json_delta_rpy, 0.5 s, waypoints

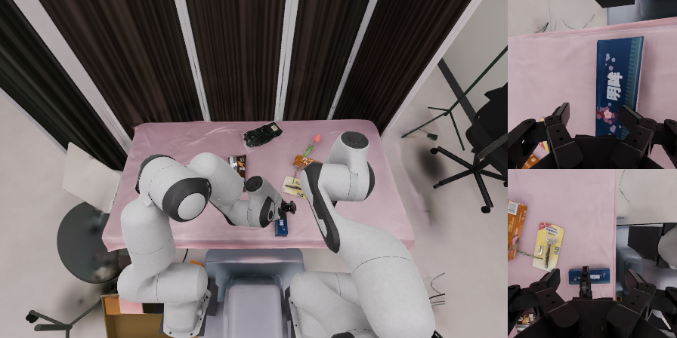R 327 -258 309, 0 0 -100, -100 -1 0, 85. L 347 -139 58, 4 -43 -90, -6 90 -43, 66. Camera -91 -20 1162, 51 3 -86, 5 -100 0

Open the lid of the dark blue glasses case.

{"left": {"position": {"x": 0.9, "y": 14.3, "z": -7.9}, "rotation": {"roll": 0.3, "pitch": 0.3, "yaw": 0.0}}}
